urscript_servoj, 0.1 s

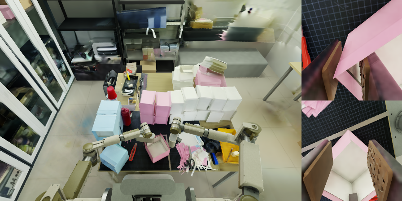R joints -8 66 -95 -94 -89 2, 445 -172 208, -6 0 -100, -94 34 6, 34. L joints 21 93 -62 -71 81 -58, 503 36 82, 0 -1 -100, -15 -99 0, 16. Camera -59 -9 1301, 65 0 -76, 0 -100 0
servoj([-0.1345, 1.1588, -1.6650, -1.6357, -1.5517, 0.0311]) # right
rq_move(151) # right
servoj([0.3732, 1.6195, -1.0832, -1.2310, 1.4092, -1.0089]) # left
rq_move(206) # left

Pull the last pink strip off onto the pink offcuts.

servoj([-0.1220, 1.1653, -1.6916, -1.6477, -1.5377, 0.2127]) # right
rq_move(154) # right
rq_move(216) # left
